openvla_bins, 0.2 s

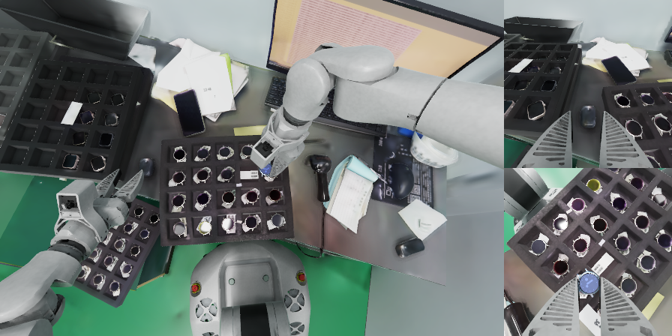R 44 -2 636, -17 42 89, -72 -67 18, 37. L -340 20 606, -1 -54 84, 100 4 4, 52. Base. Head -16 52. Camera 705, 5 -30 -95

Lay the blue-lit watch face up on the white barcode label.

100 124 125 127 123 126 71 128 128 128 128 128 128 115 128 128 128 128 128
